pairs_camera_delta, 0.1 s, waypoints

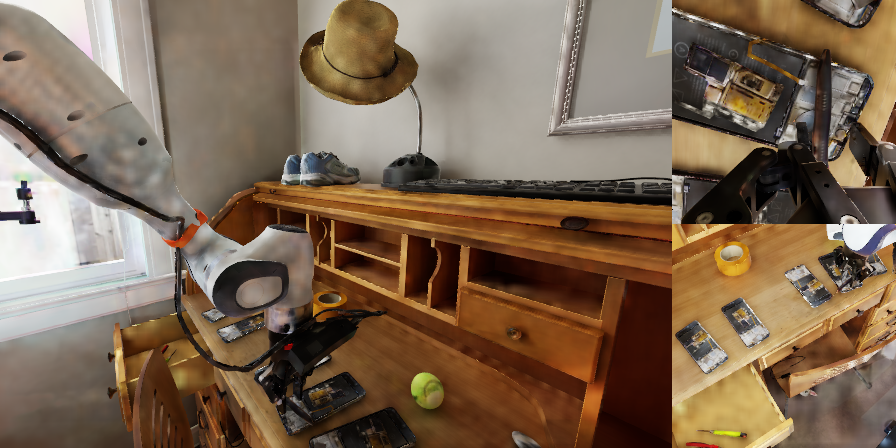R -90 341 534, -2 98 21, -65 15 -74, 33. Camera 638, 0 -98 -19

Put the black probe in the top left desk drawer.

position x=+9 y=+8 z=-1 rotation rx=-1.5 ry=-0.9 rz=-1.4 grip=-1
